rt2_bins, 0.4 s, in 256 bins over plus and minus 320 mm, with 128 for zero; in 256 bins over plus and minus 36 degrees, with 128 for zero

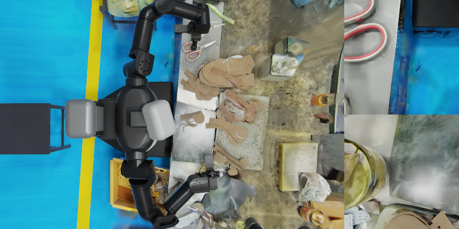R 361 -320 110, 0 0 -100, 100 8 0, 82. L 288 479 58, -9 -8 -99, 1 100 -8, 92. Camera 158 -13 2000, 0 2 -100, 100 -1 0

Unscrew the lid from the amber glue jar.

0 128 128 128 128 128 128 142 128 128 128 128 128 128 0
